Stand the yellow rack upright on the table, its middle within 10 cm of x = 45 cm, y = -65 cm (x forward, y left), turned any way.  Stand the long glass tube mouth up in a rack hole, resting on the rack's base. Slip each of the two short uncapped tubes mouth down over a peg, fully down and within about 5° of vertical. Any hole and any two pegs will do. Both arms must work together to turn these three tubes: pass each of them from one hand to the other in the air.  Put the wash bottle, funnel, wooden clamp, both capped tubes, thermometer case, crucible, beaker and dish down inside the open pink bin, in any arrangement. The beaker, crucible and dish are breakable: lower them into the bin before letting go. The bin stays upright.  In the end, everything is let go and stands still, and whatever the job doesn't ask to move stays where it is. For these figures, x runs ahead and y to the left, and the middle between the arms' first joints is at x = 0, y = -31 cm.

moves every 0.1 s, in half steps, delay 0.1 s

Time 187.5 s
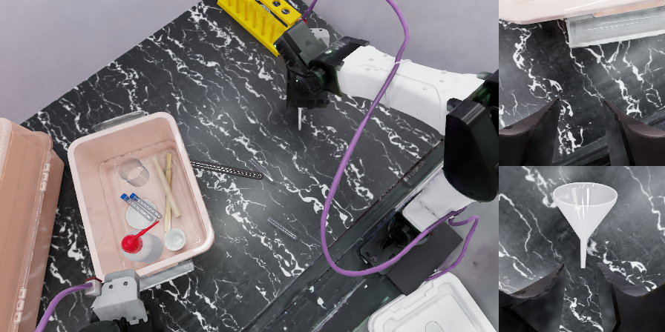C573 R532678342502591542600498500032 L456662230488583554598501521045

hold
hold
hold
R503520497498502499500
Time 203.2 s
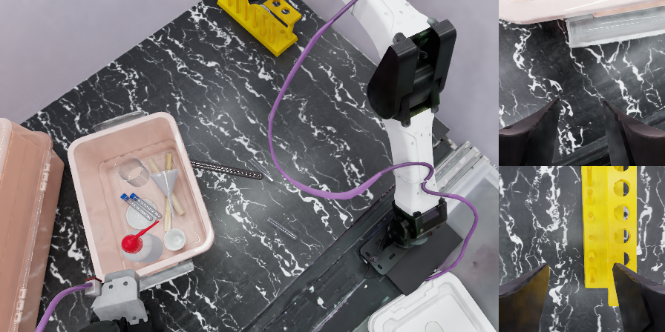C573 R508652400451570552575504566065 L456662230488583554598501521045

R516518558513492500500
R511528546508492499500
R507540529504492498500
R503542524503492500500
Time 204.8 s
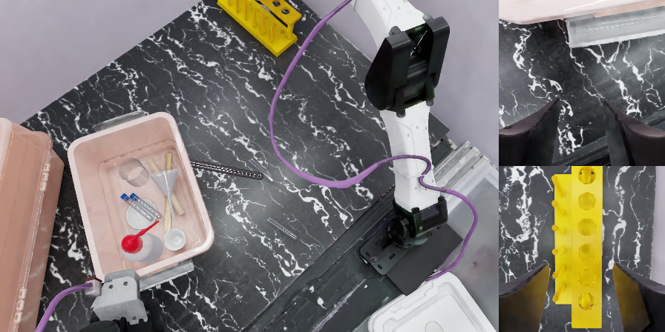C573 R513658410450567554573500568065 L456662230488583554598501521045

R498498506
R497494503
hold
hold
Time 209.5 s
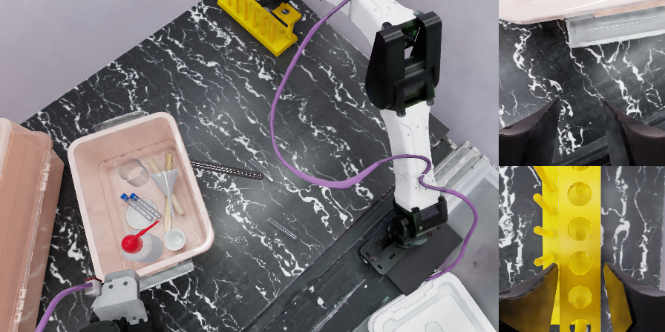C573 R513670412450566556574499567043 L456662230488583554598501521045

R500500500500500500489
R500500500500500500489
R500500500500500500489
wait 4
R500484500 L500484500
R500470500 L500466500
R500456487498492499490 L508438509495500496500
R500442476498484499490 L516420519489500491500
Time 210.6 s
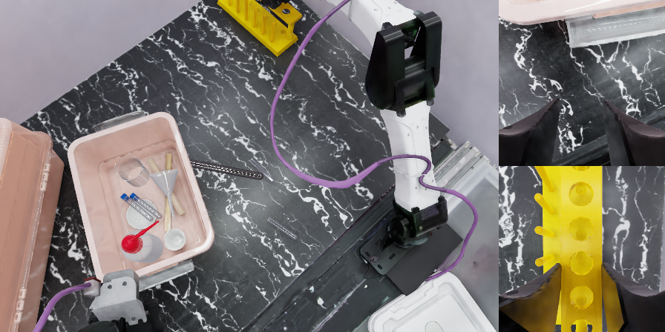C573 R513670412450567555574499567039 L456659231488583555598501521045

R498444477500484500490 L517436514485498490500
R496442468502474501490 L534460519477494483500
R497440458502466501490 L550480519469492478500
R498438456502462501490 L558474528470490477500
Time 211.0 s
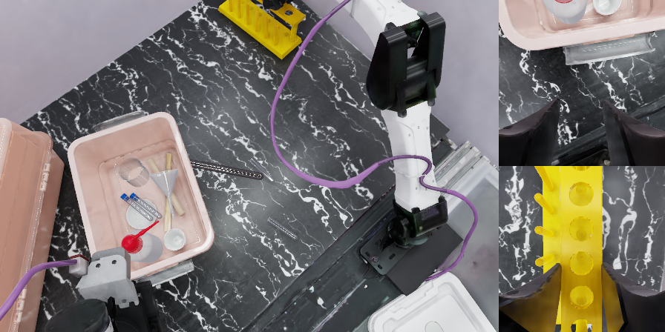C573 R514668408449570549570500572039 L458649237491585551598498521045

R501438453502458501490 L563474538473484477500
R506440453500458503490 L568484534473480477500
R508440451500456503490 L574488534473478477500
R510444445499456504490 L575492535473476479491
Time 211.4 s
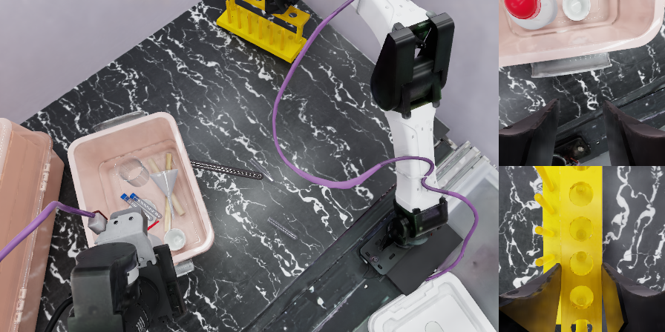C573 R514665401443573538557502582039 L467645246497591541596491525045

R508446438500454506490 L575494535474472481491
R507452433501454508490 L576496534476472482493
R507464427499454510490 L578504532475470484500
R509482421495454509490 L576510531475470486500
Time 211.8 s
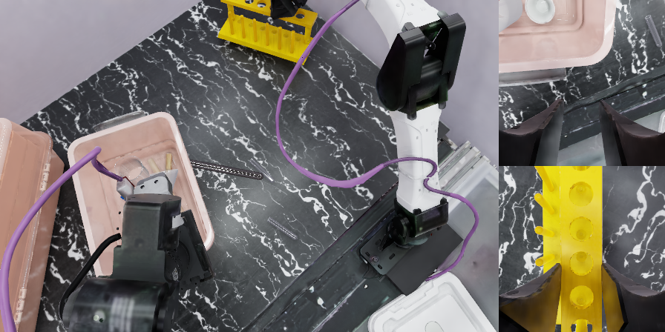C573 R516661394437573526541502591039 L479644255502595533593486535037

R512498418494454508490 L577514529475468486500
R510506417494454508490 L576524525475468489500
R509508413494454510490 L576530522477468490500
R506502416497456513490 L575534520478468492500
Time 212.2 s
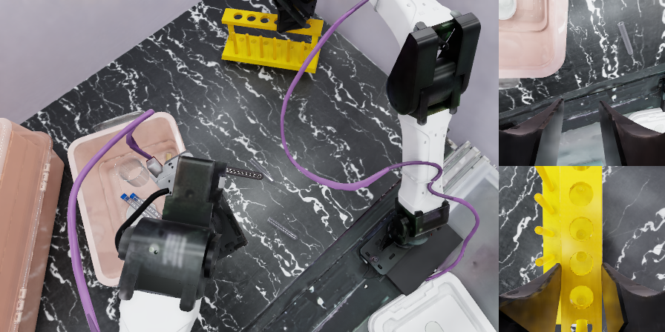C573 R518662383434574513523505597039 L491646263504597525587484546037

R501496419503460515490 L572542517480468493500
R496494425506464518490 L569548514481468494500
R493494431509466521490 L566552515481468497500
R486498451510472522490 L560560519480468499500
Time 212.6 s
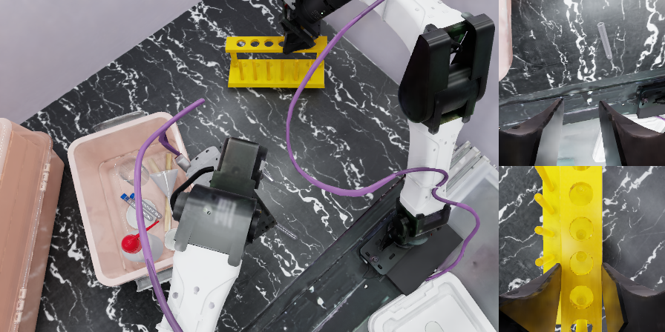C573 R520665371432573501507506600039 L502654268505598518580486558037

R483504464510476522490 L553566524482466500500
R482510472510480519490 L544570522479466500500
R483512480507484516490 L527572518476466503500
R482506487504488514490 L515564516478470505500
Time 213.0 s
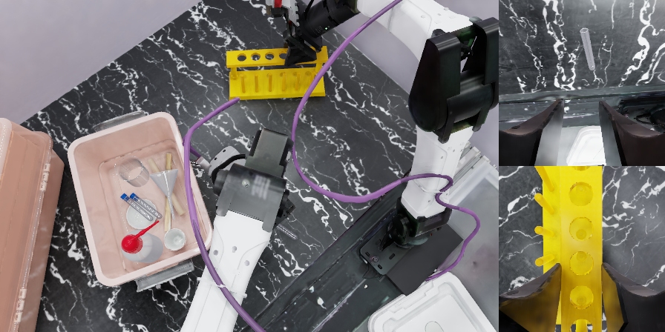C573 R521668366429570498498502600039 L511665274504599511572490569037

R484500494501492514490 L508556506479474506500
R485502493498494512490 L501546498480478504500
R488502490497494510490 L498528493483484504500
R488502487497494510490 L496524489486488504500
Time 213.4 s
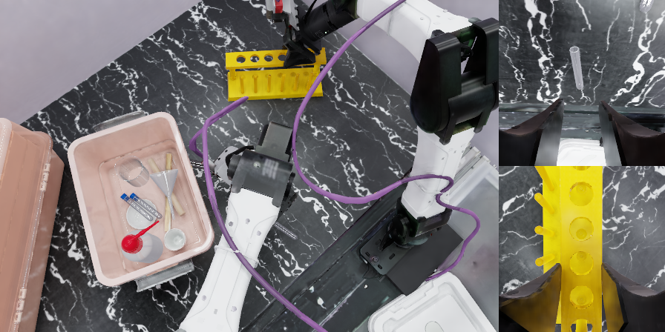C573 R520669367427569499497498600039 L513674278502600505564495577037

R489504485495494509490 L496522486487490502500
R490504487495494509490 L494522482487492502500
R493504486494494508490 L493526484486494504500
R493504486494494508490 L493532481486494504500
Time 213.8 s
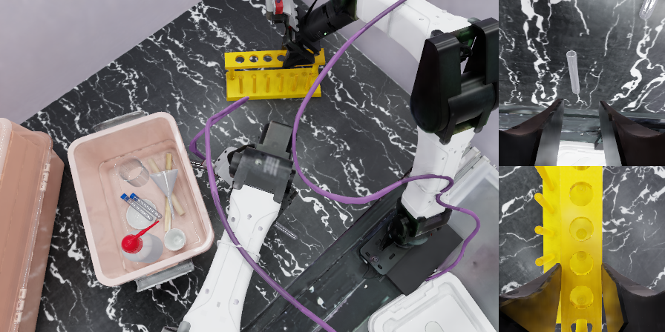C573 R520670367427568499496498600039 L513675279502600504561495579037

R492506485494494508490 L494536482486494504500
R492506485494494508490 L494534482487494502500
R492506485494494508490 L496528483489496504500
R492506485495494506490 L496524483489496504500
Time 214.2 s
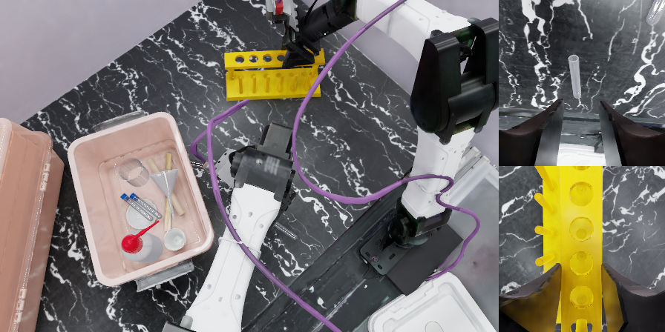C573 R520670367426568499496498600039 L513678278501600502561497579037

R492506485495494506490 L496520483490496502500
R493506486495496506490 L495516485490496502500
R495504490495498503490 L495514485490496502500
R497502492495498503490 L496512483490496502500
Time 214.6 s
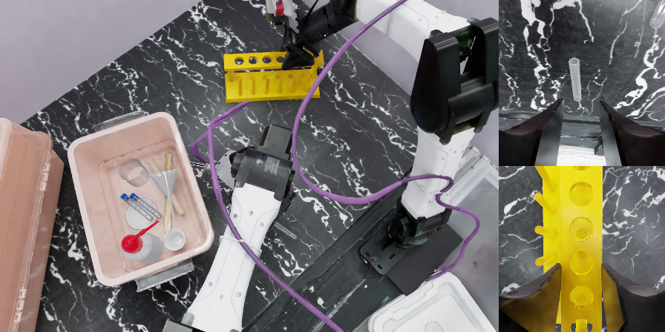C573 R519670366425567498495498600039 L513679278501600502560498580037

R497502495 L496512483490498502500
R500504494 L496510486493498502500
R500504497 L496506489493500502500
R501506498 L496504489
